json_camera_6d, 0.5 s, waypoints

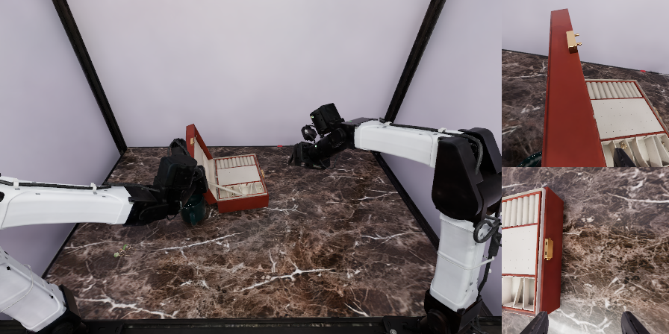R 158 -11 799, -38 31 87, 92 15 35, 60. L -161 15 703, 7 -33 94, 98 -16 -13, 45. Camera 652, 0 -76 -65
{"right": {"position": [0.158, -0.011, 0.799], "rotation": [0.019, -0.938, 0.346, 0.924, 0.149, 0.353], "gripper": 0.060}, "left": {"position": [-0.161, 0.015, 0.703], "rotation": [-0.194, -0.930, -0.311, 0.979, -0.162, -0.127], "gripper": 0.045}}

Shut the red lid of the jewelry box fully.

{"right": {"position": [0.158, -0.011, 0.799], "rotation": [0.019, -0.938, 0.346, 0.924, 0.149, 0.353], "gripper": 0.060}, "left": {"position": [-0.110, 0.002, 0.704], "rotation": [0.153, -0.923, -0.355, 0.986, 0.120, 0.113], "gripper": 0.046}}
